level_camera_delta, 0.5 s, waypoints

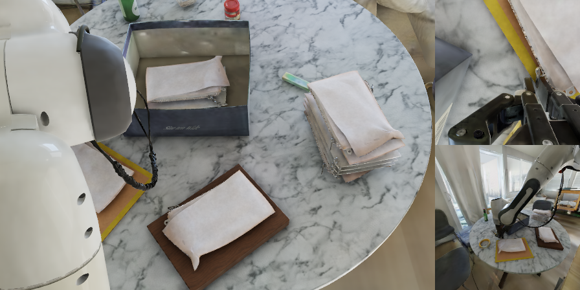R -384 845 617, 6 100 2, -93 6 -36, 14. Camera 869, -7 83 55, 100 9 0

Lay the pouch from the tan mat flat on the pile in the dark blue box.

R499498501500500500501
